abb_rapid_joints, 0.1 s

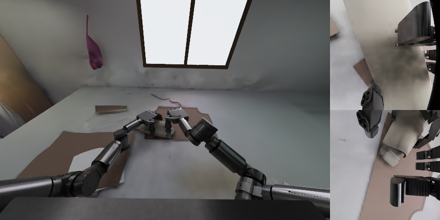R joints -67 110 -139 82 131 53 47, 572 -51 121, -3 16 -99, -95 31 8, 119, tips -60 -30 152, -100 -166 147, -75 -185 143, -6 -90 64. L joints -118 -104 -96 46 -83 -29 -72, 625 84 47, -17 -14 -98, 98 -15 -15, 110, tips -58 56 144, -91 186 128, -63 202 127, -11 105 33. Torso joints 10. Base. Camera 52 -1 660, 79 0 -61, 1 -100 1
T_ROB_R: MoveAbsJ [-66.6,110.1,-139.3,81.6,131.0,53.0,47.1], vmax, fine, tool0;
T_ROB_R: g_MoveTo 119.2;
T_ROB_R: Set_thumb [-60.4,-30.0,151.7];
T_ROB_R: Set_index [-100.3,-166.1,146.5];
T_ROB_R: Set_middle [-75.0,-185.0,143.3];
T_ROB_R: Set_ring [-5.5,-90.1,64.4];
T_ROB_L: MoveAbsJ [-118.0,-104.3,-96.2,45.8,-83.0,-28.9,-71.7], vmax, fine, tool0;
T_ROB_L: g_MoveTo 110.5;
T_ROB_L: Set_thumb [-58.4,55.6,143.7];
T_ROB_L: Set_index [-91.2,186.3,127.7];
T_ROB_L: Set_middle [-62.9,201.6,126.6];
T_ROB_L: Set_ring [-10.9,105.0,33.3];
Set_torso [10.3];
Set_base [0.0,0.0,0.0];

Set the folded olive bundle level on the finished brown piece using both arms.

T_ROB_R: MoveAbsJ [-66.6,110.2,-139.2,81.6,131.0,52.9,46.9], vmax, fine, tool0;
T_ROB_R: g_MoveTo 123.1;
T_ROB_R: Set_thumb [-60.2,-30.9,151.5];
T_ROB_R: Set_index [-99.9,-165.6,146.6];
T_ROB_R: Set_middle [-74.6,-184.4,143.4];
T_ROB_R: Set_ring [-5.5,-90.0,64.2];
T_ROB_L: MoveAbsJ [-117.6,-104.1,-96.3,45.7,-83.1,-28.9,-71.8], vmax, fine, tool0;
T_ROB_L: g_MoveTo 60.3;
T_ROB_L: Set_thumb [-59.2,55.0,144.1];
T_ROB_L: Set_index [-91.6,187.0,127.5];
T_ROB_L: Set_middle [-63.1,201.9,126.5];
T_ROB_L: Set_ring [-10.9,105.0,33.2];
